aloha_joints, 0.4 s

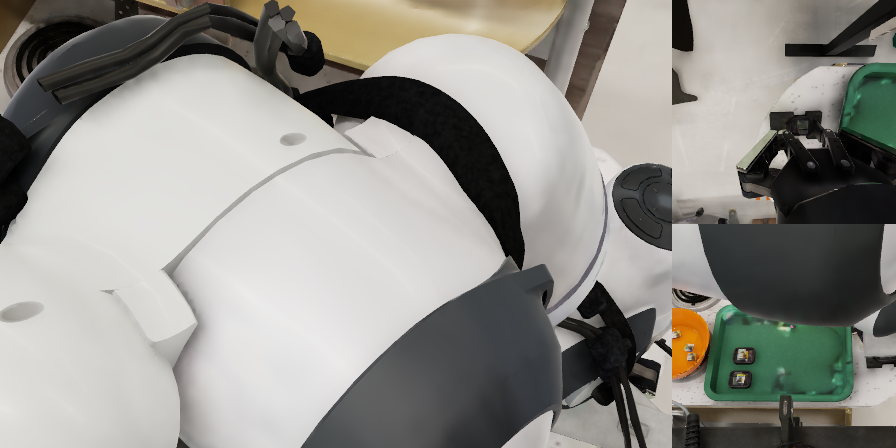R joints -23 59 -4 -101 9 160 -37, 538 -272 21, -1 1 -100, -7 100 1, 43. Camera 153 -209 954, 44 18 -88, 38 -93 0
[-0.397, 1.028, -0.065, -1.770, 0.151, 2.787, -0.653, 0.48]

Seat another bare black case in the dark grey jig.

[-0.397, 1.027, -0.063, -1.775, 0.152, 2.797, -0.654, 0.40]
